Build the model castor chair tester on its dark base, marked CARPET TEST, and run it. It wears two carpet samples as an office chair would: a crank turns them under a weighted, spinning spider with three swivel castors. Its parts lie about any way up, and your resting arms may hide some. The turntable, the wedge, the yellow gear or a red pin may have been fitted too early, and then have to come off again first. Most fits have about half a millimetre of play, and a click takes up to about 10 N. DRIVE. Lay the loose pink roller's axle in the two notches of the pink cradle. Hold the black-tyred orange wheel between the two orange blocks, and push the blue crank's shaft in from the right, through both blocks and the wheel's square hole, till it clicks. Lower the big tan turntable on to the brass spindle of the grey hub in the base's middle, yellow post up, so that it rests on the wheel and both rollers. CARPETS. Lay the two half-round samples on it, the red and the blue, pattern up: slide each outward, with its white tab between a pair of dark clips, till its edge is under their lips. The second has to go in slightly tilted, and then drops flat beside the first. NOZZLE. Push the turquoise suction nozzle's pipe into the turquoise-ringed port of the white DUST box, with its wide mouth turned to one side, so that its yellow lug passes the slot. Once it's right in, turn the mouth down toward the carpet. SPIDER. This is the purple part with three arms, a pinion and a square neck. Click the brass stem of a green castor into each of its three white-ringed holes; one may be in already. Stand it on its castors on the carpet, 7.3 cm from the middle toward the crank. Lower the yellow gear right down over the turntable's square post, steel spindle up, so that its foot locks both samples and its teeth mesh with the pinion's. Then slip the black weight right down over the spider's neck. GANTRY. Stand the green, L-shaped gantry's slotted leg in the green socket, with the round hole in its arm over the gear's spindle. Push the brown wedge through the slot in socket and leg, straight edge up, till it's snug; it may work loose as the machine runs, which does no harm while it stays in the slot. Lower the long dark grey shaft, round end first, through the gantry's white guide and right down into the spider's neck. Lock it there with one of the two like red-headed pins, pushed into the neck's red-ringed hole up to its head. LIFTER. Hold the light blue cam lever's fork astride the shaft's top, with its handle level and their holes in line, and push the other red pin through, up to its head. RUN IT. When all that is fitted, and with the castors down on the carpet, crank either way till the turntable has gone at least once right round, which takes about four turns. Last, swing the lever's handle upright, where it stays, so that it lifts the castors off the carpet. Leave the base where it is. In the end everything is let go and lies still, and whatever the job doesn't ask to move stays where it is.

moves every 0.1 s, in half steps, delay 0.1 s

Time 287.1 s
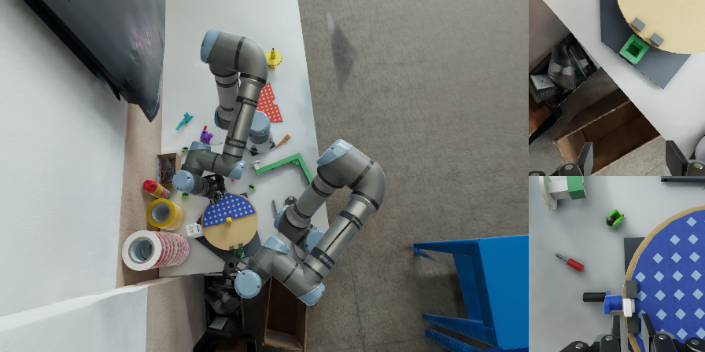C574 R454819317525597508529500404023 L495792230500600501557499582066

R508446587494514500500 L500412500
R508450582494514500500 L502418501
R508462569496512499500 L502434501
R505472558498510499500 L502446501
R505476552498510499500 L500452500
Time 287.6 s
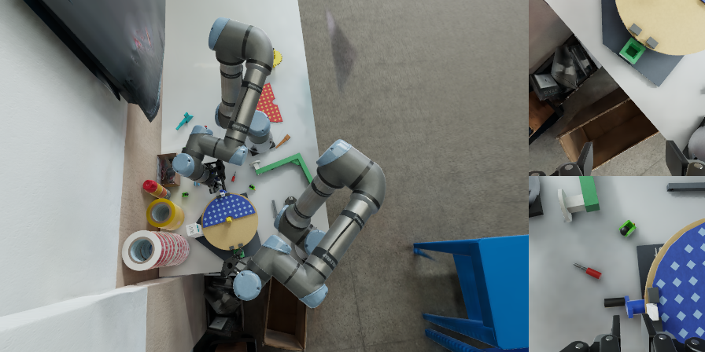C574 R454812328525597503523497403023 L495781230500600501557499582066

R504478547498510499500 L500454500
R505480545498510499500 L500456500
R505480545498510499500 L500458500
R505482545498510499500 L500458500
R505484545498510499500 L500458500
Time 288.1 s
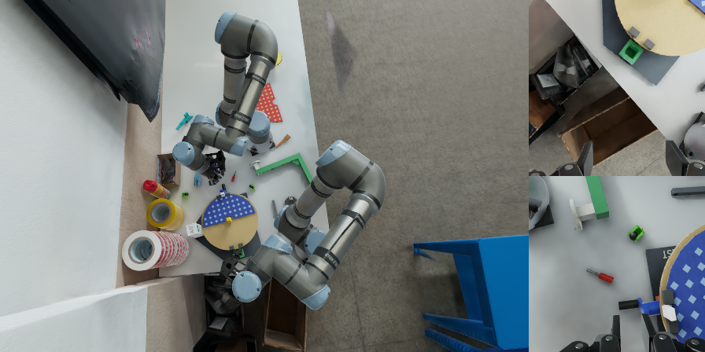C574 R455808335525597501518496402023 L495774230500600501557499582066

R504486547498512499500 L500458500
R504486547498512499500 L500458500
R504486547498512499500 L500458500
R504486547499512497500 L500458500
R504488547499512497500 L500458500
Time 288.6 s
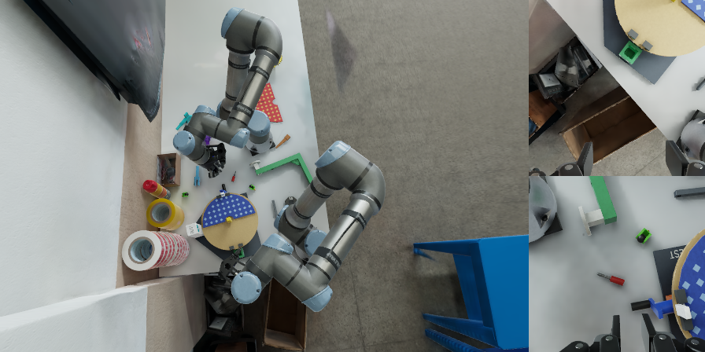C574 R455806342525597498512495401023 L495768230500600501557499582066

R502488547499512497500 L500458500
R502490547501512498500 L500468500
R502492547500514500500 L500478500
R503494549500514500500 L500488500
R503494549500514500500 L500494500
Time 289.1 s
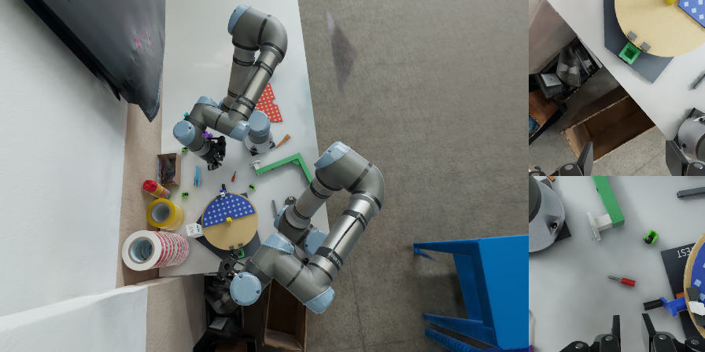C574 R455804349525597496506494400023 L495763230500600501557499582066

R503496549501514498500
R503496549501514498500
R503496549501516498500
R504496547499516497500
R504498547501516498500
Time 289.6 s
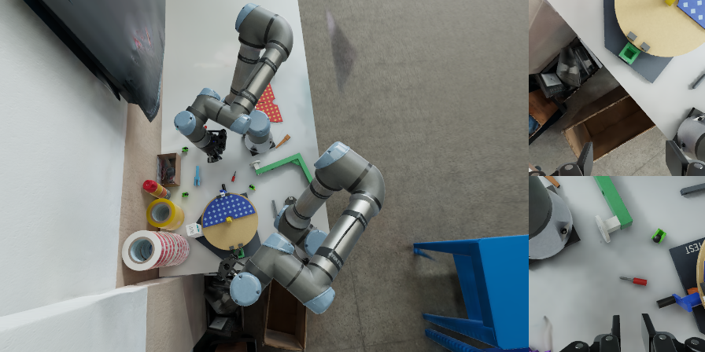C574 R455803356525597494500494400023 L495762230500600501557499582066

R503500549501516498500
R503502549501516498500
R503504549501516498500
R505504550501516498500
R505504550501518498500
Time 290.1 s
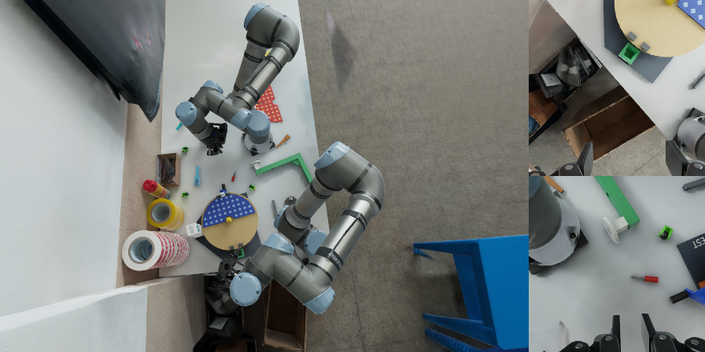C574 R456802364525596492490494401023 L495762230500600501557499582066

R505504550501518498500
R504504547501518498500
R504506547501518498500
R506508548501518498500
R506510548501518498500
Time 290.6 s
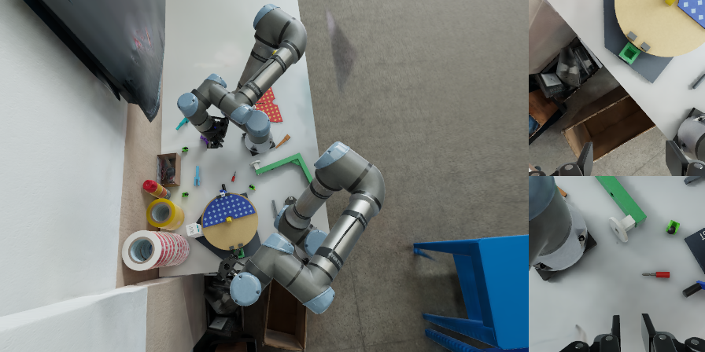C574 R456803370525596490482494402023 L495762230500600501557499582066

R506512548501518498500
R506512548501518498500
R506512548501518498500
R506512548503518499500
R508510542503516499500
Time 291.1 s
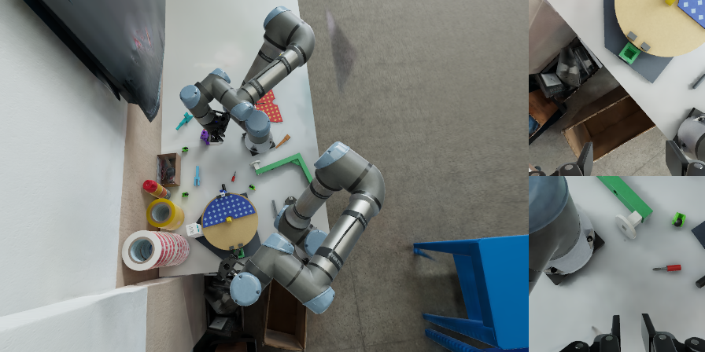C574 R457804378524596488473494404023 L495762230500600501557499582066

R508512542503516499500
R508514542503516499500
R507514544501516498500
R508516547501518498500
R508516547501518498500
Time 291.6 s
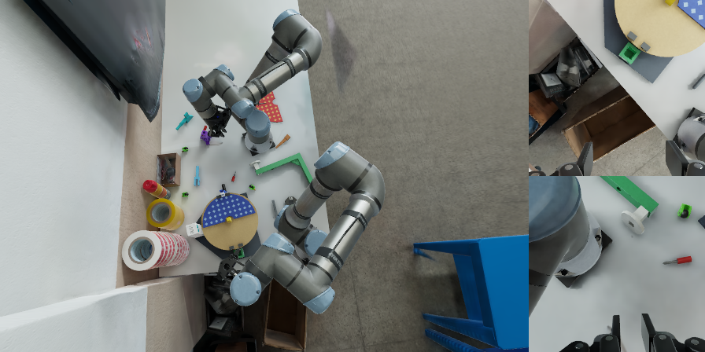C574 R458806385523596486464495407023 L495762230500600501557499582066

R508516547503518499500
R508516547503518499500
R508514540502516501500
R508516540502516501500
R510516541500516500500
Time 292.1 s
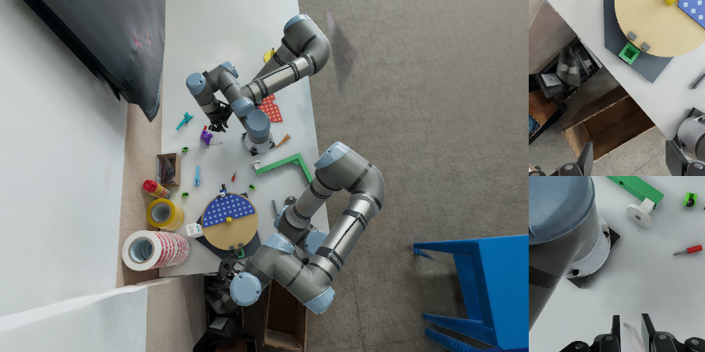C574 R459808392522596485455496411023 L495762230500600501557499582066

R512518542501516498500
R512518543501518498500
R513520544503518499500
R513520544503518499500
R513520544503518499500
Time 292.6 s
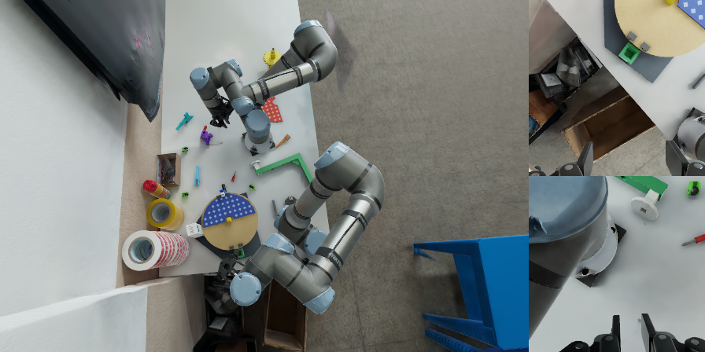C574 R460810397521596483448496414023 L495762230500600501557499582066

R511518539503516499500
R511518539501516498500
R513518540501516498500
R515520540501516498500
R515520540501516498500
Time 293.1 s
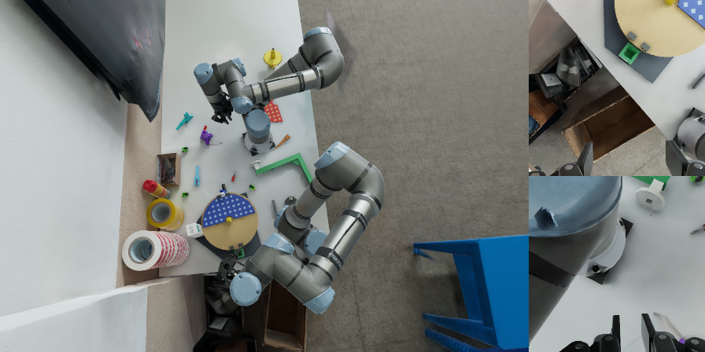C574 R462812403520596482441497419023 L495762230500600501557499582066

R516522543503518499500
R516522543503518499500
R516522543503518499500
R515520540502516501500
R515520538500516500500
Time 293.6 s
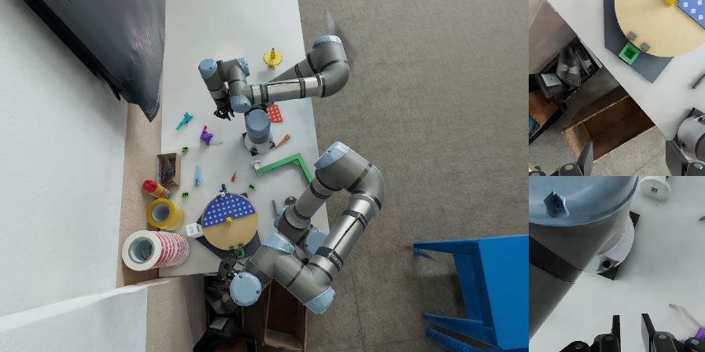C574 R464815410518596481434498425023 L495762230500600501557499582066

R517520539500516500500
R519522540501516498500
R519522540501516498500
R518522541501516498500
R518522541501518498500
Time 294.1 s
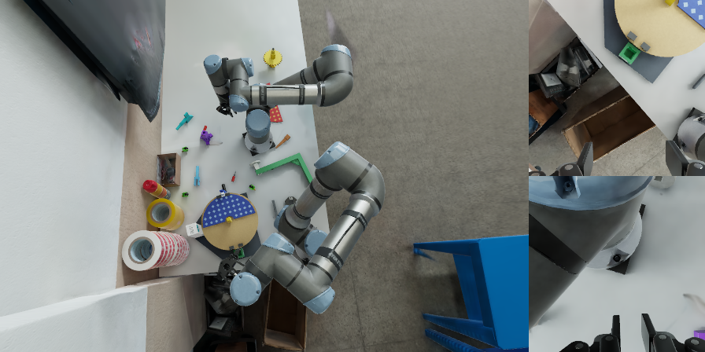C574 R466818416517597480427498431023 L495762230500600501557499582066

R520522542501518498500
R519522540503516499500
R521522540503516499500
R522520538501516498500
R523520539500516500500
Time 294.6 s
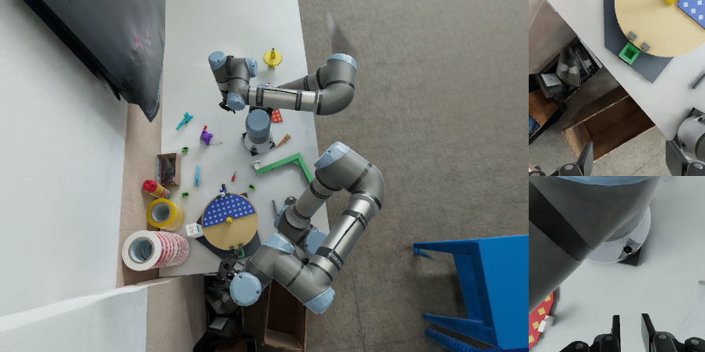C574 R469821423515597479421499438023 L495762230500600501557499582066

R523520539500516500500
R523522539500516500500
R523522539501516498500
R523522539501516498500
R523520539501514498500
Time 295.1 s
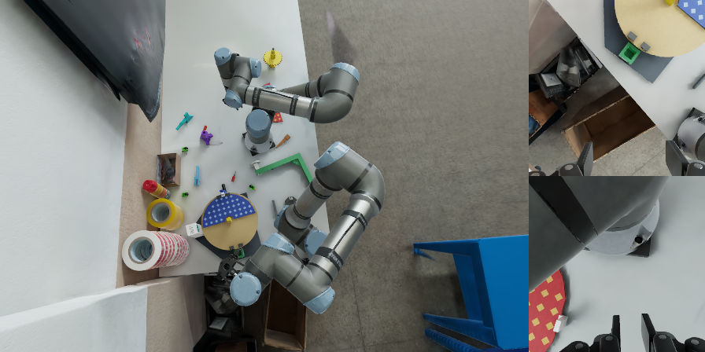C574 R472824429513597478417499445023 L495762230500600501557499582066

R524520537500514500500
R526520537500514500500
R526520537500514500500
R526520537500514500500
R526520537501514498500
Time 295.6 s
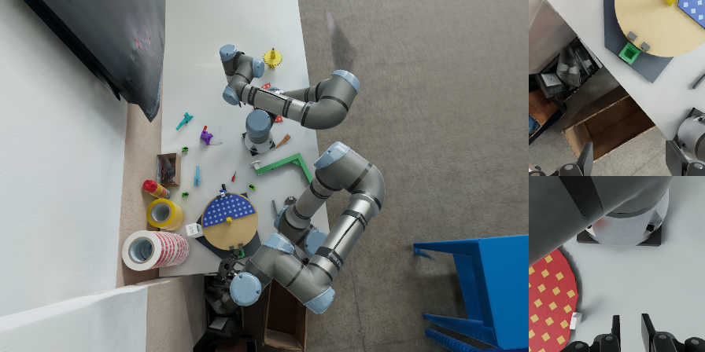C574 R476827434511597478413499451023 L495762230500600501557499582066

R528520538501516498500
R528520536499516497500
R527520536498514499500
R521516527498510499500
R519514525500510500500
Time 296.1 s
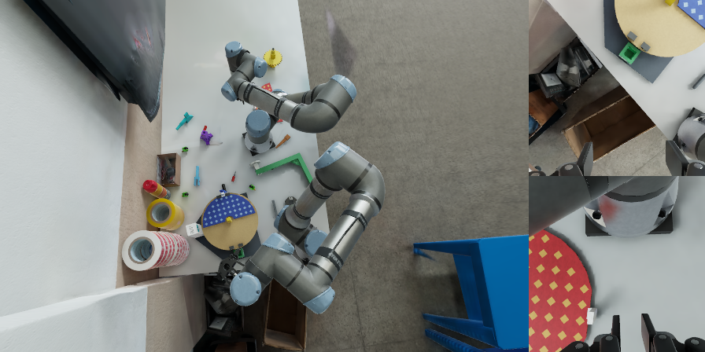C574 R480829440510597477409500458023 L495762230500600501557499582066

R520512523500508500500
R520512523500510500500
R520512523500508500500
R519512521498508499500
R517510520498508499500
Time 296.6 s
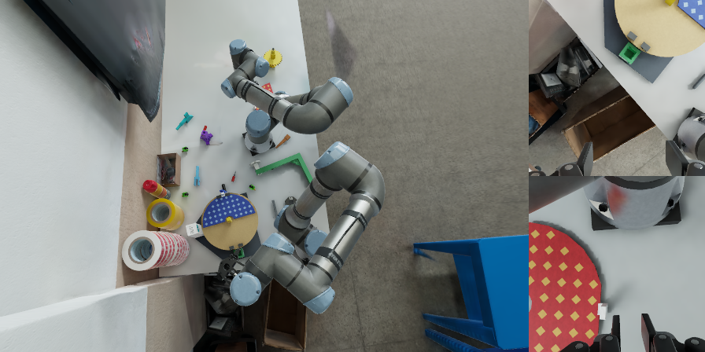C574 R483831444509597477407499463023 L495762230500600501557499582066

R515510517498506499500
R514508517500506500500
R512506516
R510506514500506500500
R508506513
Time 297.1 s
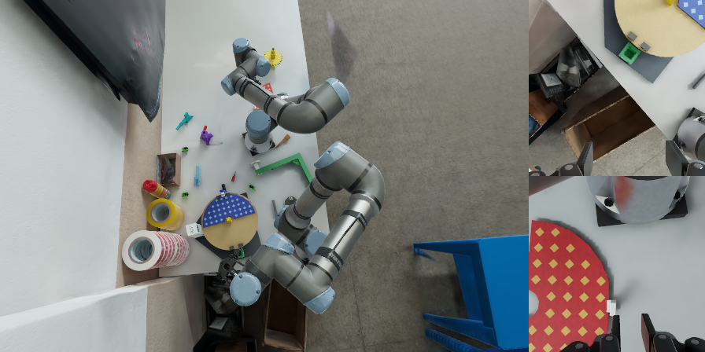C574 R485833446508597476406499466023 L495762230500600501557499582066

R508506513
R507504511
R507504511500504500500
R506504508
R506504508
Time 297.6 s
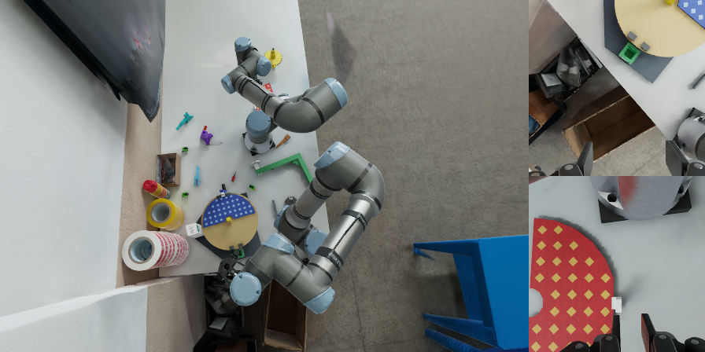C574 R486833448508597476405499468023 L495762230500600501557499582066

R504504508
R504504508
R504502508500502500500
R504502508
R505502506500504500500
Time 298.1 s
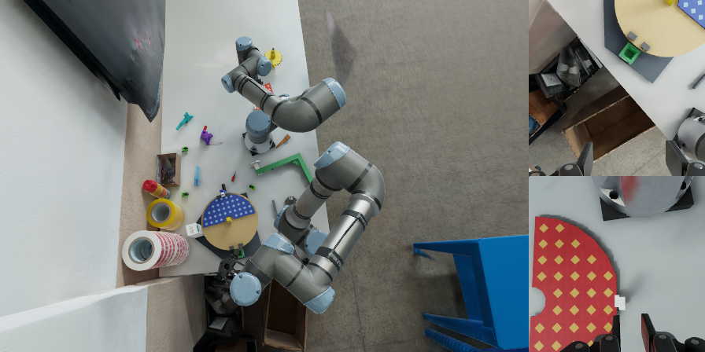C574 R487834449507597476405499469023 L495762230500600501557499582066

R505502506
R505504506
R504504508
R504504508
R503502505
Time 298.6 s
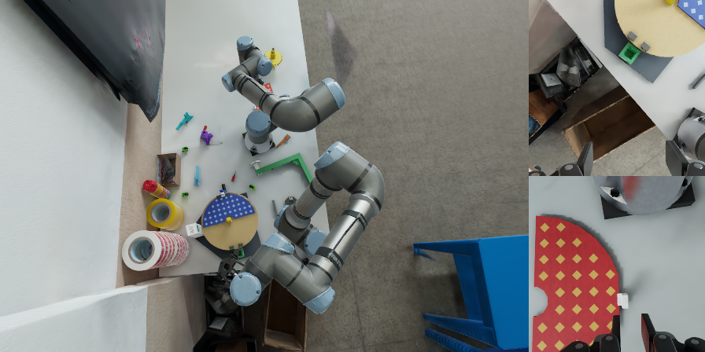C574 R488834450507597476405499470023 L495762230500600501557499582066

hold
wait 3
R501512498499502497500
R500524494
R501534490
R502542486
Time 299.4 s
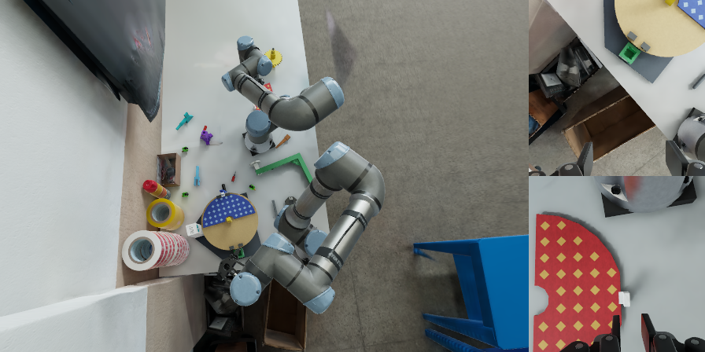C574 R488835451507597476404500471023 L495762230500600501557499582066

R502540488
R504540489
R504538489
R504536489
R502534488
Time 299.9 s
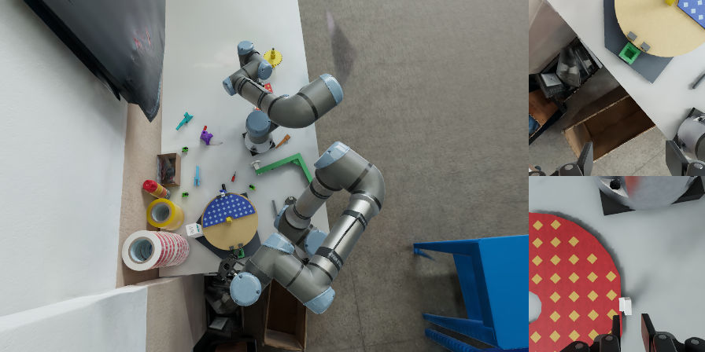C574 R489841449507597475404500471023 L495762230500600501557499582066

R502532488
R502530488
R500522492
R502520492
R502518492
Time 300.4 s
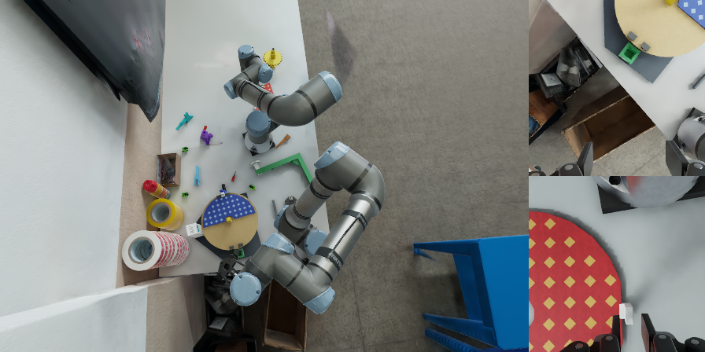C574 R489845448508597475404500471023 L495762230500600501557499582066

R502518492
R500518492
R500518494
R500516494
R502516494
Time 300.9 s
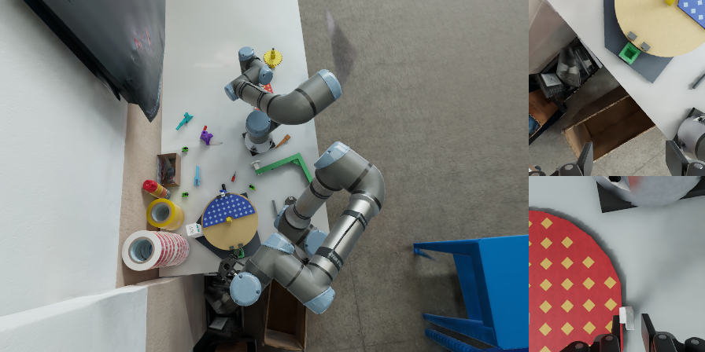C574 R489848447507597475404500471023 L495762230500600501557499582066

R502514494
R502512494
R502512494
R500510494
R500510494
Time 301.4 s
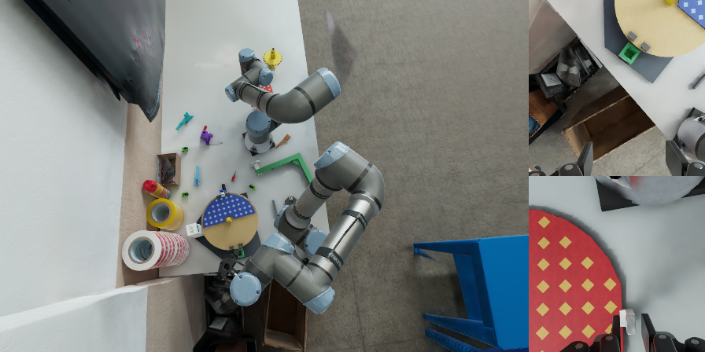C574 R489849447508597475404500471023 L495762230500600501557499582066

R500510494
R499510496
R501510496
R501510496
R501510496
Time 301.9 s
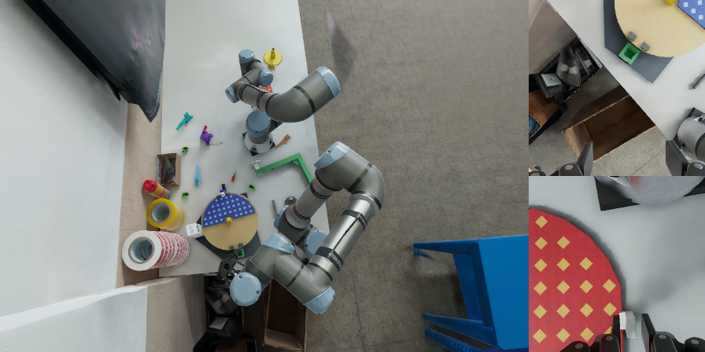C574 R489851447508597475404500471023 L495762230500600501557499582066

R502508494
R502508494
R502508494
R499506496
R499504496
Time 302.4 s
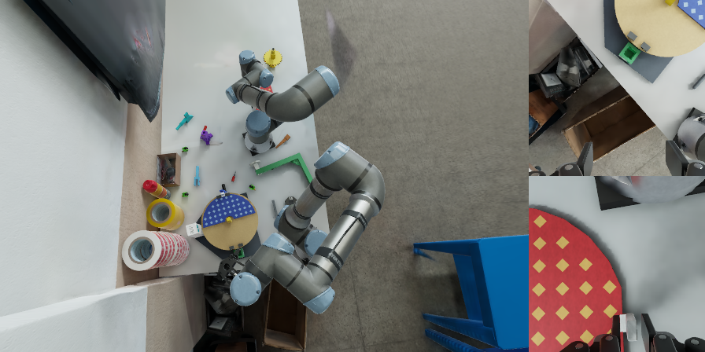C574 R490852446507597475404500471023 L495762230500600501557499582066

R499504496498500499478
R501502496498500499478
R501502498498500499478
hold
R501500498500500500485
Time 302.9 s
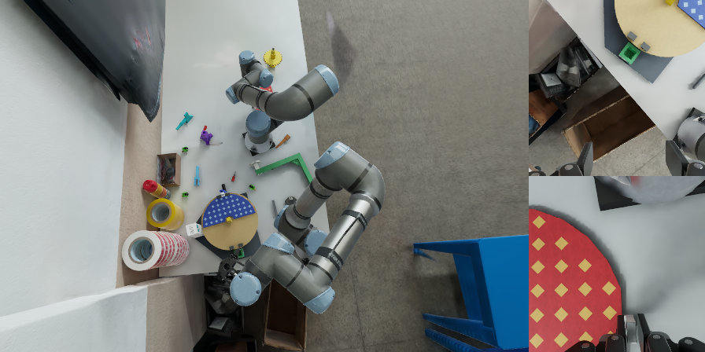C574 R489852446508597475404500471012 L495762230500600501557499582066

R500500500500500500491
R500500500500500500492
R500500500500500500491
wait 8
R500470500
R500440500
R482414517501492503491
R463398537501484504491
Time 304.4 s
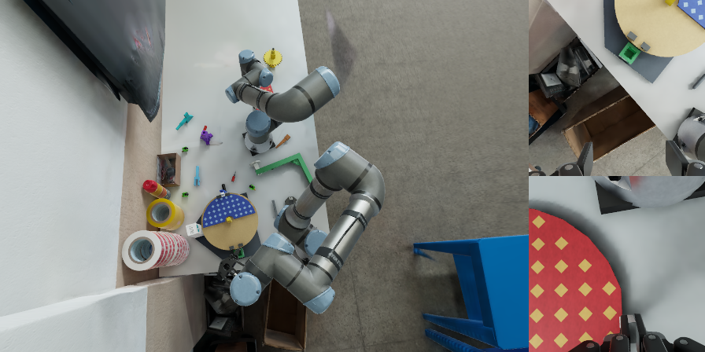C574 R490850446508596474404500471009 L495762230500600501557499582066

R456412541501480504491
R454430538501480504492
R458448533501480504492
R461460530501482504491
R462466528501484503491
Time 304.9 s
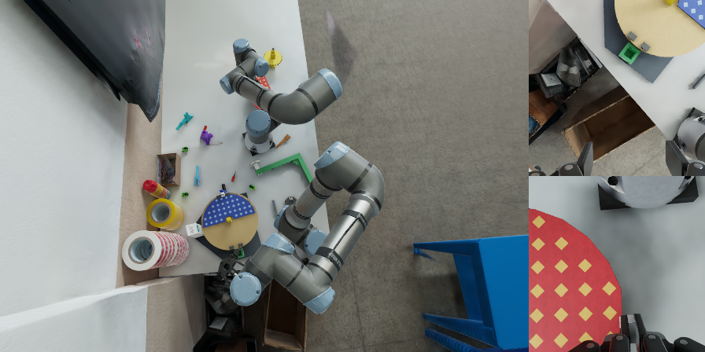C574 R484839450508597475407498464009 L495762230500600501557499582066

R463470526501484503491
R463472526501484503491
R465474525501484503491
R464474522501484503491
R462476520501484503491
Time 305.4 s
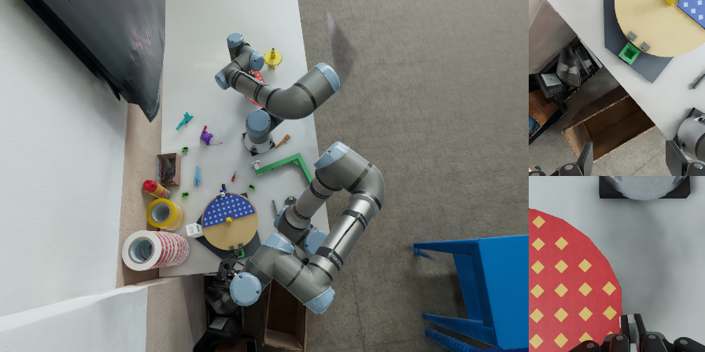C574 R479834454509597476410497456009 L495762230500600501557499582066

R461476517501484503491
R460476515501484503491
R458474514501484503491
R458474514501484503491
R456474513501484503491
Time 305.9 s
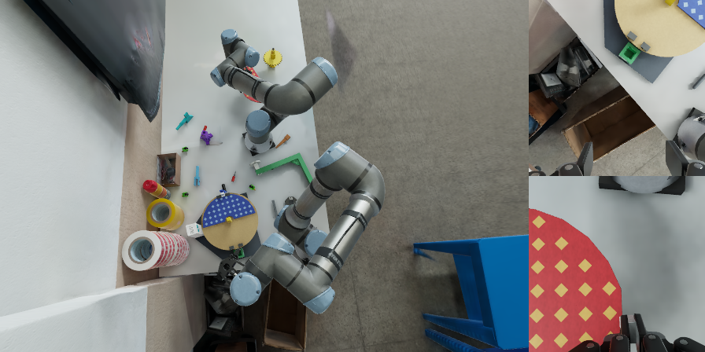C574 R472830457509597477415496448009 L495762230500600501557499582066

R458476512499486502491
R460476508499486502491
R458476506499484502491
R458476501499484502491
R456474501501484503491
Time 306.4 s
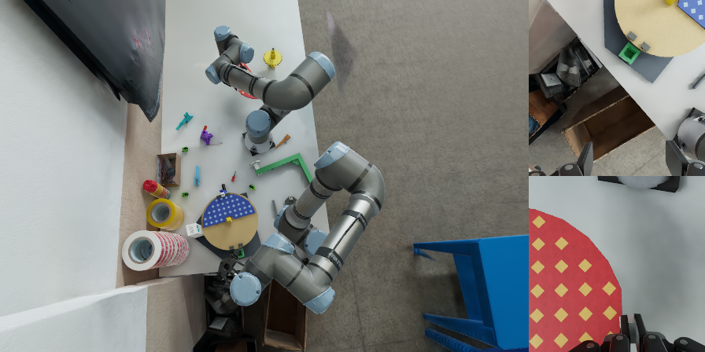C574 R466827458510597478419495442009 L495762230500600501557499582066

R454474498501484503491
R454474498501484503491
R454474498501484503491
R456476499501484503491
R458476495499484502491
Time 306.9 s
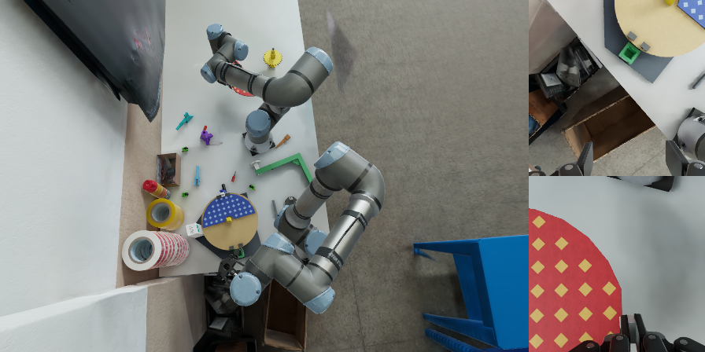C574 R460823458511597479424494435009 L495762230500600501557499582066

R459478491499484502491
R458478487499484502491
R459478485499484502491
R457476482501484503491
R457476482501484503491
